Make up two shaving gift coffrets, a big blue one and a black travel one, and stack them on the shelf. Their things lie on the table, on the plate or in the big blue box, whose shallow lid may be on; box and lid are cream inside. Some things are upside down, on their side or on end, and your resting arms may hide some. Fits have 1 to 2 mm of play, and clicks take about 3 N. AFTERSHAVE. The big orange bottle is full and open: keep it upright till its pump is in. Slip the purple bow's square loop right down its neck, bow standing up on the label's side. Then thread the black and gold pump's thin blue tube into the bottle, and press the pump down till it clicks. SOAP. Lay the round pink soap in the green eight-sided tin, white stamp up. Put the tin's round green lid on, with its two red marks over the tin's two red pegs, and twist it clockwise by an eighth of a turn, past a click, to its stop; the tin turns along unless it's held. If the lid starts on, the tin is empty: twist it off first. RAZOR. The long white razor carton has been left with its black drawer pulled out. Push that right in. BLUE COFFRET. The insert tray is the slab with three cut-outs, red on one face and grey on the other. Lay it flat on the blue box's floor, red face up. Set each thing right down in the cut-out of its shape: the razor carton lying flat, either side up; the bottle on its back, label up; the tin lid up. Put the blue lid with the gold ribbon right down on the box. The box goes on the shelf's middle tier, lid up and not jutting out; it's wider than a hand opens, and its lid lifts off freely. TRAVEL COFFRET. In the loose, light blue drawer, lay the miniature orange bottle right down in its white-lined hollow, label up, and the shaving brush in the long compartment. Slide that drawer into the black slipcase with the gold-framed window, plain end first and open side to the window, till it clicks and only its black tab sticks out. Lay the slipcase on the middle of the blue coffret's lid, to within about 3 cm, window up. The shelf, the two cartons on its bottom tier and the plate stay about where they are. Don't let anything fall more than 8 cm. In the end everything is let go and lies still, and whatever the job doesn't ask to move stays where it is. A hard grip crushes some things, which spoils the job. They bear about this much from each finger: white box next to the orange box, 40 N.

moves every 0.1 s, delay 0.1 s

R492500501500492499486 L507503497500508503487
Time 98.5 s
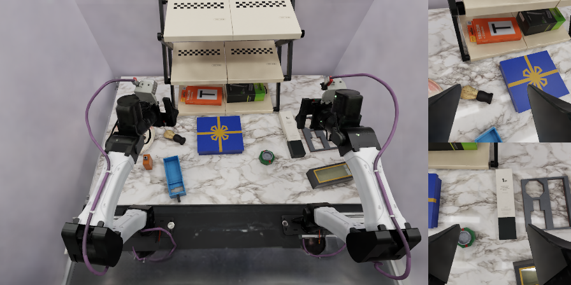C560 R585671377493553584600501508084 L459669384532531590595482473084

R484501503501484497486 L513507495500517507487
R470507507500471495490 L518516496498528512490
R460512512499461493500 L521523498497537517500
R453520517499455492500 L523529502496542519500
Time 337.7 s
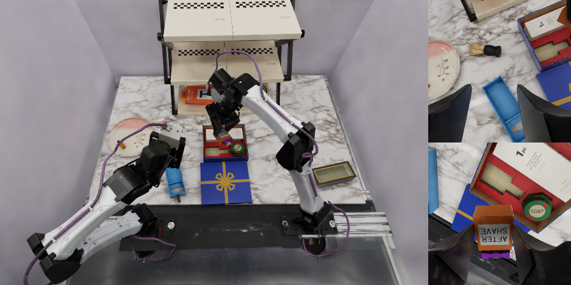C560 R507699377469595509579520557046 L463682354516543589595517474057

R493521511522453481490 L468512504483497497500
R492522511522452481490 L468510508483496497500
R490523512521452481490 L464509516482493496500
R488525513521451481490 L460509522481490495500
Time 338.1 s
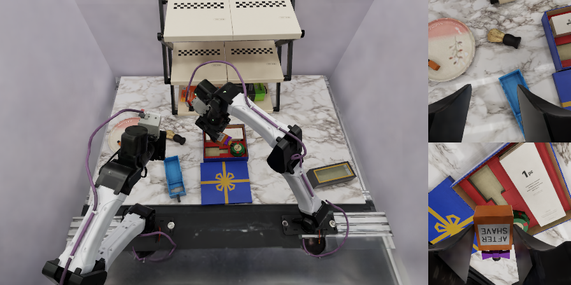C560 R503706378478597513546498589046 L448682357507553584599508487057

R490530510518457481490 L464509524483490494500
R493535507515462481490 L469508524484491494500
R494533503511473485490 L480506517488495496500
R494530500509481489490 L486504512491497497500
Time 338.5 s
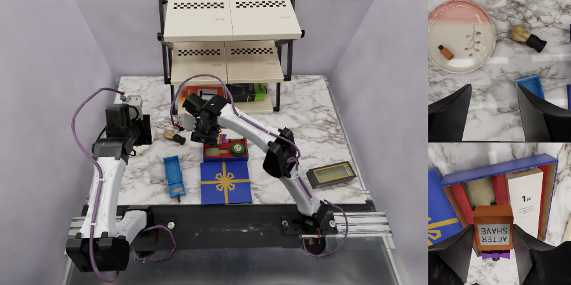C560 R499713377485597519506482598046 L435684367497567575600501503057

R495525498506490492490 L494501504495499499500
R496521497505494494490 L497503499496501499500
R497515498504497496490 L500505495496501500500
R500514499504498496490 L500506494496501500500
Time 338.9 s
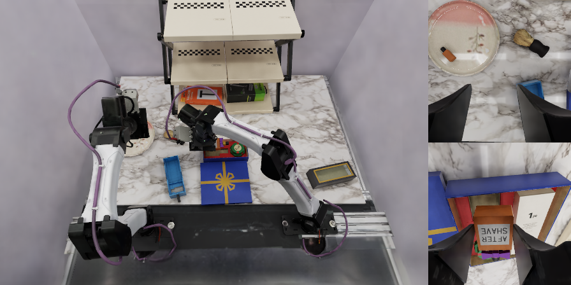C560 R496720375487597520492479598046 L433683371497569573600499505057

R503511500503499496490 L499505494496501500500
R504509501503500496490 L499505495496501500500
R504506502503500496490 L499504496497501500500
R504505502503500496490 L499503497
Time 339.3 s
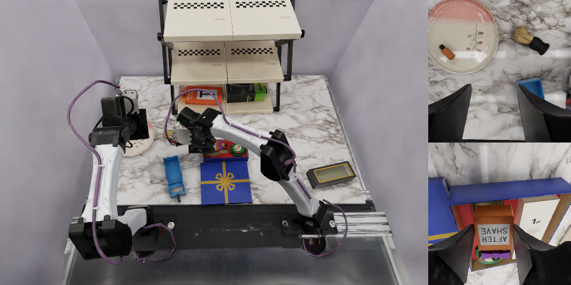C560 R495722374487597520492479597046 L433684370498570571600499505057

R505505501503500496490 L500502498
R505505501503500496490
R504506501502500496490
R503503501501500497490
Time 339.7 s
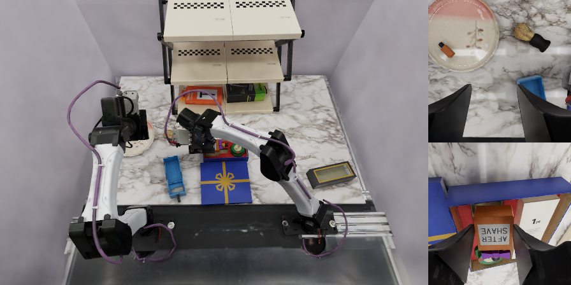C560 R496723374489597521491478597046 L433684369498571570600499504057

R501501501
hold
hold
R500497500
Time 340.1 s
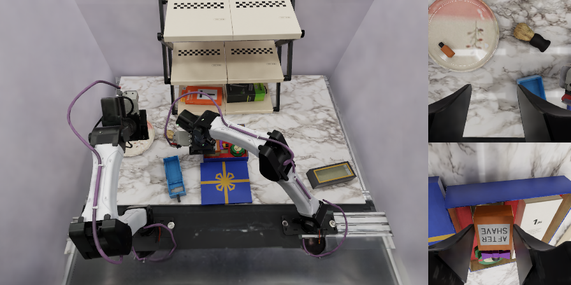C560 R497724375491597522491477597046 L433685369498571570600499504057

R500497500
R500497500
R500498500
R499498500
R499498500
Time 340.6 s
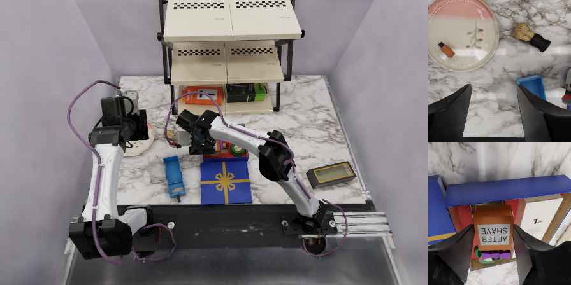C560 R497724374492597522491477597046 L433685369498571570600499504057

R499498500
hold
hold
hold
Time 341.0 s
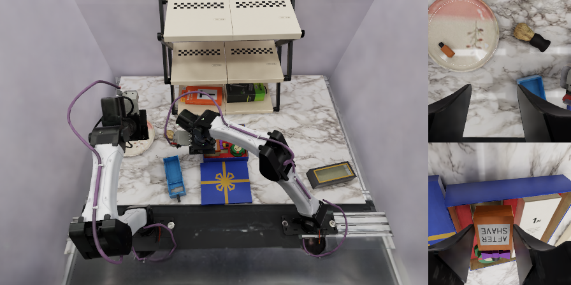C560 R497723375492597522491477597046 L433684369498571570600499504057

R500501500501500500490
R499502500502501499490
R499503500
R498505499
R498507499
R498509498
R498511498
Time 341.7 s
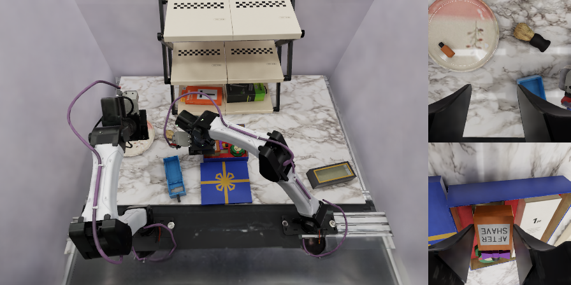C560 R496723374492597523490476597046 L433684369498571570600499504057

R499512498
R499514497
R500515496500502498490
R499516495500503498490
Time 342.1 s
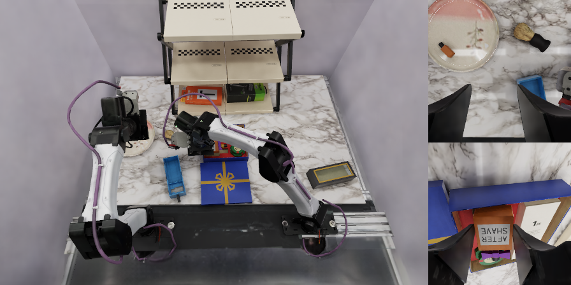C560 R495724374491597524489475596046 L433684369498571570600499504057

R499518494500503498490
R500516496500503498490
R501513496500503498490
R501512496500503499490
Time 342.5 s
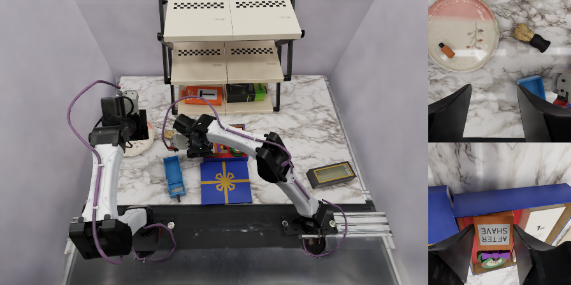C560 R494726373492597524489476596046 L433684370498571571600499504057

R498511494498502500490
R496511492497501502490
R495511491496501502490
R497512493493502505490
R498512495490503507490
R499512495487503509490
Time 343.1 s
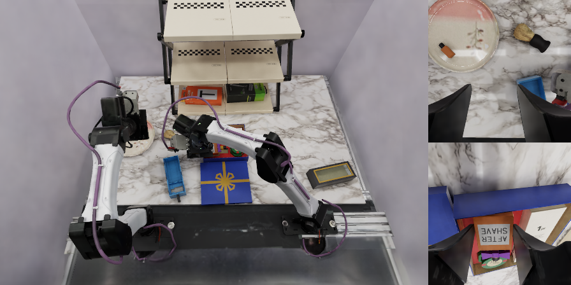C560 R494726373492597523489476596046 L433684370498571571600499504057

R500500500500500500490
R500500500500500500490
hold
hold
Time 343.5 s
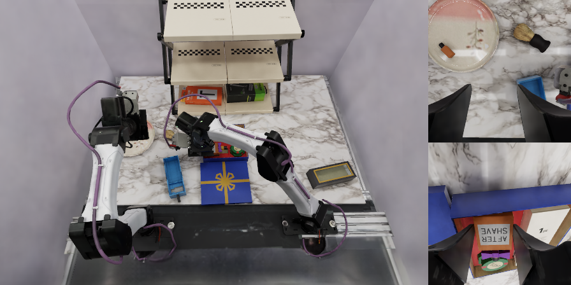C560 R495727373490598520491479597046 L433684370498571571600499504057

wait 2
R500501500496501503490
R499502499492501505490
R500503499490501508490
R499503499488501509490
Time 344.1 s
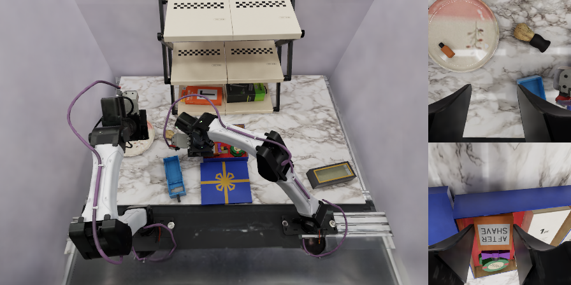C560 R495727373489598518491481598046 L433684369498571571600499504057

R499504499487501510490
R499504499488501509490
R499503499488501509490
R498503499489501509490
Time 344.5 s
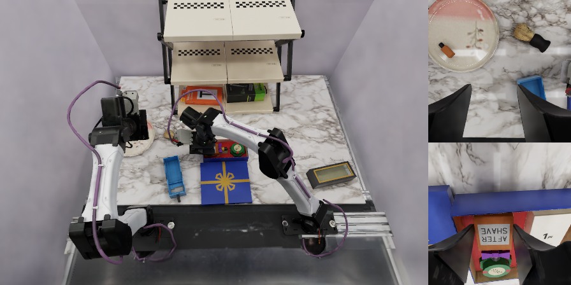C560 R495728373483598509494490599046 L433684369498571571600499504057

R497505500492501508490
R496507501494502506490
R496507500496501505490
R495509498497500504490
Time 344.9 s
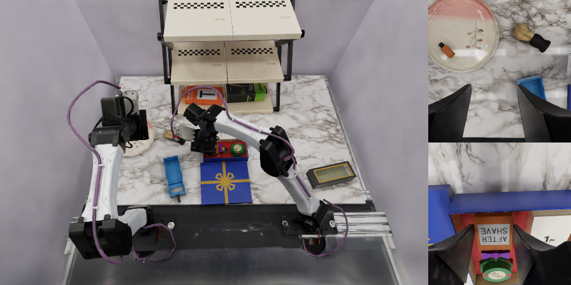C560 R495728374479598504496495600046 L433684369498571571600499504057

R496511496497500503490
R495514494497500502490
R495513493496500502490
R496512494497500502490
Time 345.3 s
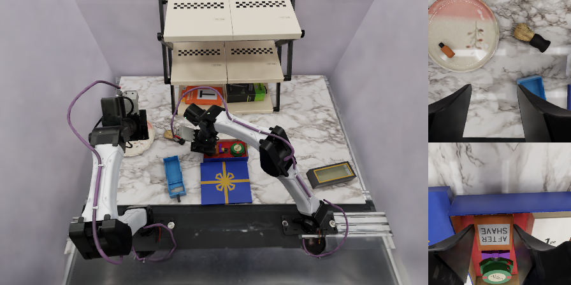C560 R495728374478598503496496600046 L433684369498571571600499504057

R497511495497500502490
R497511495497501502490
R497510495497501502490
R497509495497501502490
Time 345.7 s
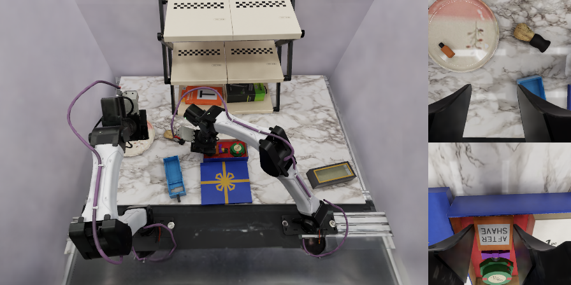C560 R495729374478598503496496600046 L433684369498571571600499504057

R497507496497500502490
R497504497497500502490
R497503497497500502490
R497503497498500502490
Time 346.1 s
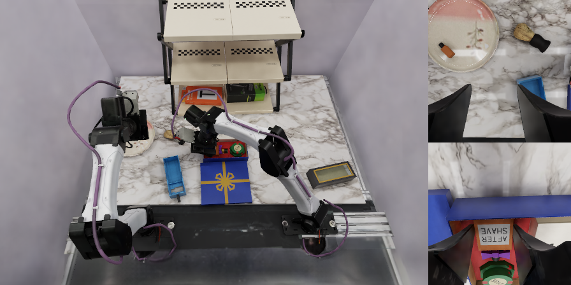C560 R495731373478597502496497600046 L433684369498571571600499504057

R497503497
R498502498
R498502498
R498502498
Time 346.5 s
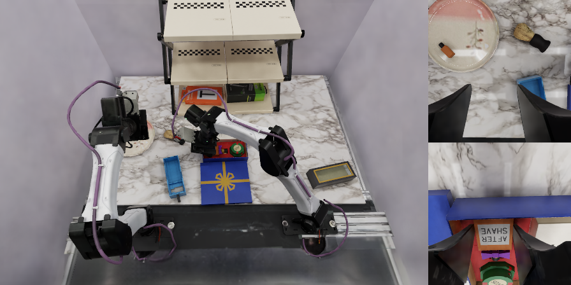C560 R495731373477597501496498600046 L433684369498571571600499504057

R498502497499500501514 L500500500500500500513
R498502498499500501511 L500500500500500500513
R498502498499500501510 L500500500500500500510
R501500498
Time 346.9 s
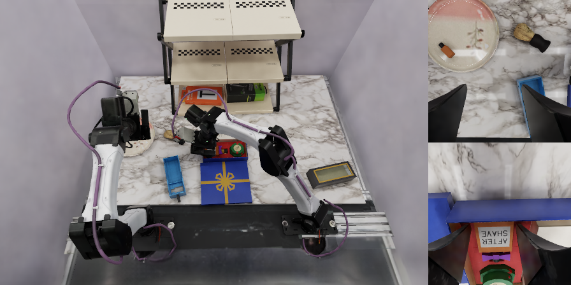C560 R494731373475597501496498600056 L433684369498571571600499504069

R502500498
R503500499
R504500499
R504500499
R506498498499500497500
R508497497499500497500
R511490496498500496500
R513484495497500496500
R512472497498500498500
